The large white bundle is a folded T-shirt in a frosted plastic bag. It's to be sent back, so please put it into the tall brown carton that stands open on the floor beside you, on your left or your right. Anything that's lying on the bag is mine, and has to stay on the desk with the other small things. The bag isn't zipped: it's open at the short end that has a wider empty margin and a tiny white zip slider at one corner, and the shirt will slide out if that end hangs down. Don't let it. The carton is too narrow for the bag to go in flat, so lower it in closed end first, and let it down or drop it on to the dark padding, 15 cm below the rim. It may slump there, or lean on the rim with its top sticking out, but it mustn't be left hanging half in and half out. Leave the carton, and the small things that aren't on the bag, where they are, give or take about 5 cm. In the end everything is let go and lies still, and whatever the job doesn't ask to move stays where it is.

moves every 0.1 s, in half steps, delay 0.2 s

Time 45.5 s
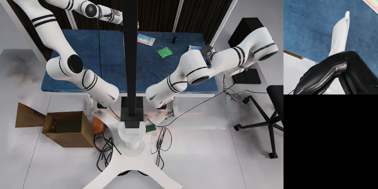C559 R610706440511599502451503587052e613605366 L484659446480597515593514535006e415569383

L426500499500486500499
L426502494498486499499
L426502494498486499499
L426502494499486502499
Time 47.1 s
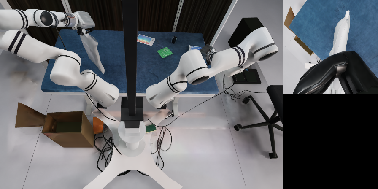C559 R610706440511599502451503587052e613605366 L426659440475597506569513571006e390576348

L436504466498482499499
L437504464499482497499
L438504463499482497499
L439504461500482500499
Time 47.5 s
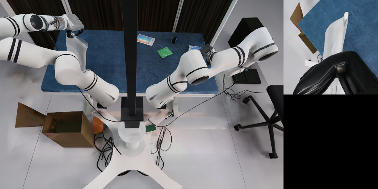C559 R610706440511599502451503587052e613605366 L412659434475597502560514579006e389579337

L440502459500482500499
L442502455500482500499
L443502454501480498499
L446502453501480498499
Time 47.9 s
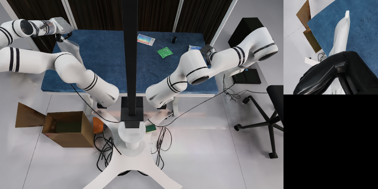C559 R610706440511599502451503587052e613605366 L400659426475597499549514586006e390583326

L449502450498482499499
L450500449500482500499
L450500446500480500499
L453500443500480500499
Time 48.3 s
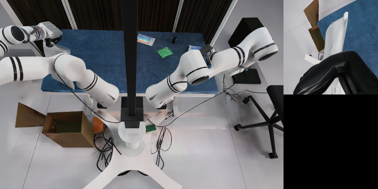C559 R610706440511599502451503587052e613605366 L389660417476597495538514592006e394587315

L459502442500480500499
L460502440501480498499
L463502437501480498499
L464500436501480498499
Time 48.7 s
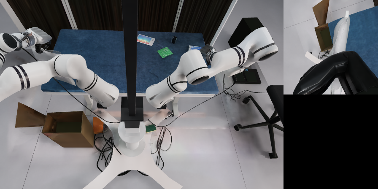C559 R610706440511599502451503587052e613605366 L379660405476597492524514596006e401591305

L467500435500480500499
L467500435500480500499
L469504436502482501499
L469510436503480499499
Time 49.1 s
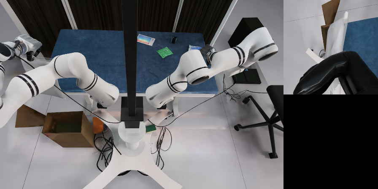C559 R610706440511599502451503587052e613605366 L372660393478597489511514598006e410596296

L473526440501482498499
L474538443500484500499
L482552457501486498499
L486562467501488498499
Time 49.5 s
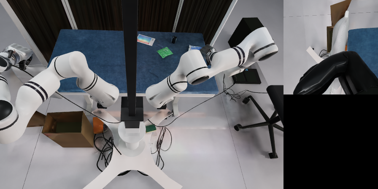C559 R610706440511599502451503587052e613605366 L366663381479597486499514599006e418601290

L493568483500494500499
L500570496
L504572502501498498499
L504572502
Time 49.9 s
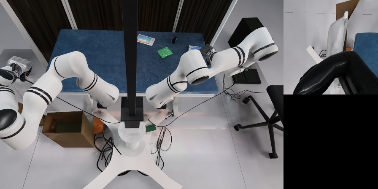C559 R610706440511599502451503587052e613605366 L363676374480597484493514599006e420608288

L502572501
L502572501
L503572504
L503572504
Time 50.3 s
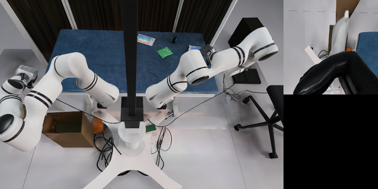C559 R610706440511599502451503587052e613605366 L363691374480597484492515599006e417616288

L503572504503498499499
L505572503
L507572504
L506570506
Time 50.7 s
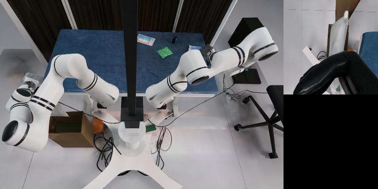C559 R610706440511599502451503587052e613605366 L363705374480597484492514599006e417627289

L506544506
L508538506
L504540505
L507542504501498498499
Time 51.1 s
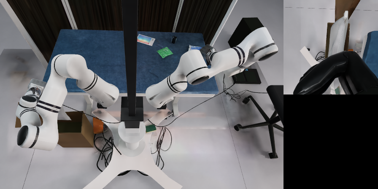C559 R610706440511599502451503587052e613605366 L363717374480597484491514599006e419638291

L509528505
L504522505
L503522504
L504520505
